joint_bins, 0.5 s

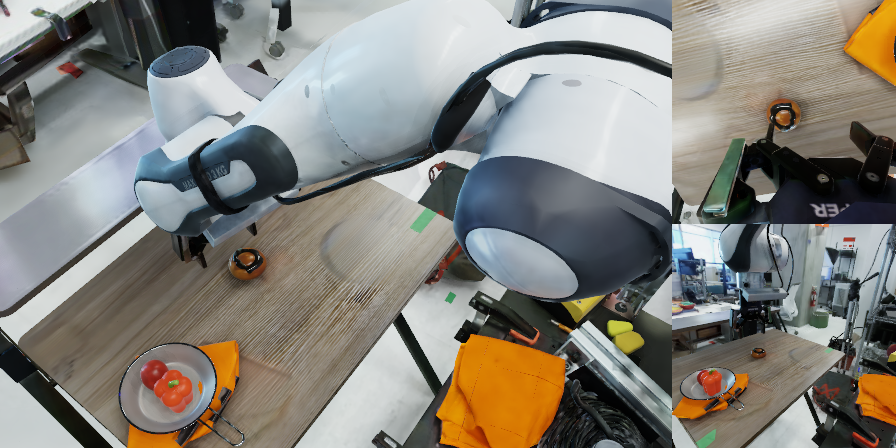R joints 18 50 -16 -85 15 132 7, 710 58 102, -1 -1 -100, 18 98 -1, 89. Camera 233 384 830, 40 -50 -77, -78 -63 0

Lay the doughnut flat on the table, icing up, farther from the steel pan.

121 133 129 133 128 128 122 255
